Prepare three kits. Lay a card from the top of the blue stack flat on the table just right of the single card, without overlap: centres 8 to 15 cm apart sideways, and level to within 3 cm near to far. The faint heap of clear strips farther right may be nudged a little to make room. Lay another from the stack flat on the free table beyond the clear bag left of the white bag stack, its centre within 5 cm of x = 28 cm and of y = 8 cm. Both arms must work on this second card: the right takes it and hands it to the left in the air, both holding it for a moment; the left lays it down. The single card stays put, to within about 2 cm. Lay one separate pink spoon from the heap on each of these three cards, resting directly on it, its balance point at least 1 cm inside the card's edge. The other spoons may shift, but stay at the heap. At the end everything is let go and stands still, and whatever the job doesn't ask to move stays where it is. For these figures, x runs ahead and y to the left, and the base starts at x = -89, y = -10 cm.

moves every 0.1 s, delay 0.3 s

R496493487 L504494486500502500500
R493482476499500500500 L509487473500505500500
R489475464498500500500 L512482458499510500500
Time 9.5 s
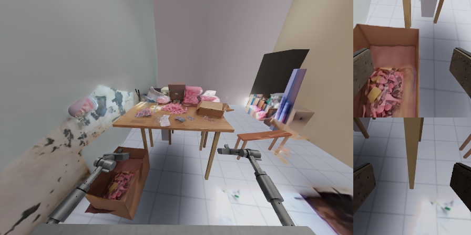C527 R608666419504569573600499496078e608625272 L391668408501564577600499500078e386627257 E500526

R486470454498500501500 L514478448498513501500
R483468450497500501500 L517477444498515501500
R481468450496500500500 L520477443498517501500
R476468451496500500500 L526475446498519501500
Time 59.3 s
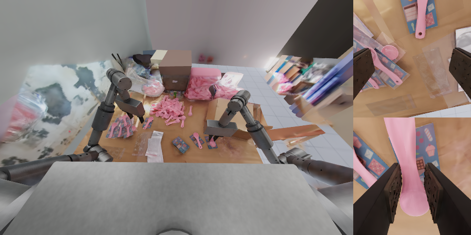C552 R560645322499600500599501490022e622617279 L438627349500600500591500459077e403614295 E500552

R500508500
hold
hold
hold
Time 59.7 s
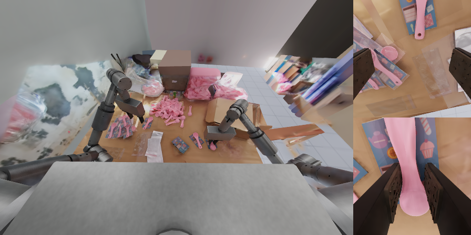C552 R562654321499600500600501495022e627618272 L438627349500600500591500459077e404614295 E500552

R500500500500500500516
R500499500500500500516
hold
hold
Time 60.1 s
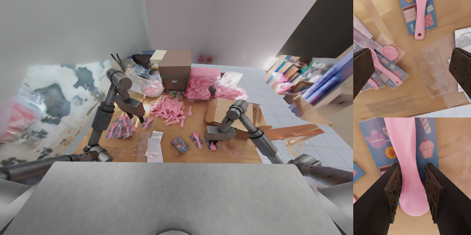C552 R562655321499600500600501494028e627618272 L438627349500600500591500459077e404614295 E500552

R500490500
R500481500
R498465503500500500540
R496453504500500500540
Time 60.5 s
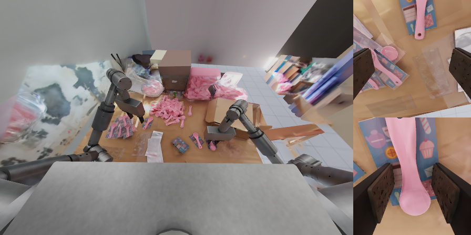C552 R562654321500600500600500494038e627618273 L438627349500600500591500459077e404614295 E500552

R484461515500499500520
R476473524
R478482521
R482488518
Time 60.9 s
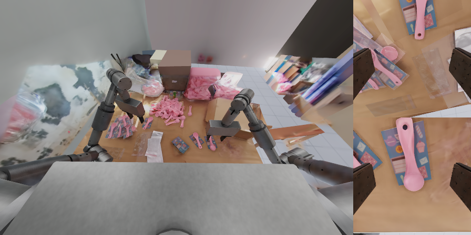C552 R561639323500600499600500495078e621616282 L438627349500600500591500459077e403614295 E500552

R490494509
R497498502
hold
hold
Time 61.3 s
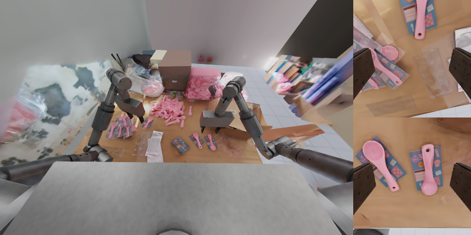C552 R553633331500600499600500495078e612613293 L438627349500600500591500459077e404614295 E500552

hold
hold
hold
hold
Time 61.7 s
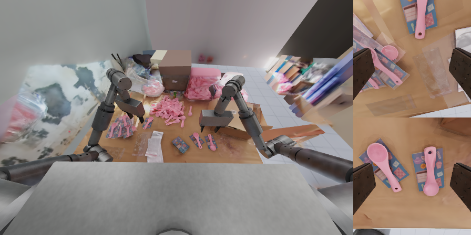C552 R552632331500600500600500495078e611613294 L438627349500600500591500459077e404614295 E500552

hold
hold
hold
hold
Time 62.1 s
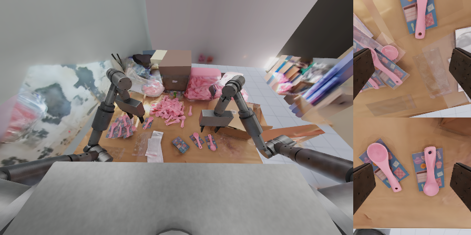C552 R552632331500600500600500495078e611613294 L438627349500600500591500459077e404614295 E500552

hold
hold
hold
hold
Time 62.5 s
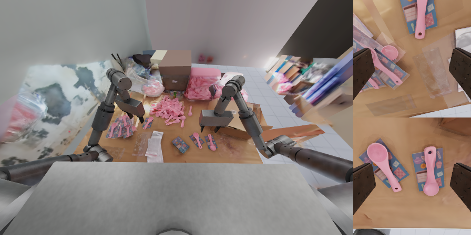C552 R552632331500600500600500495078e611613294 L438627349500600500591500459077e404614295 E500552

done
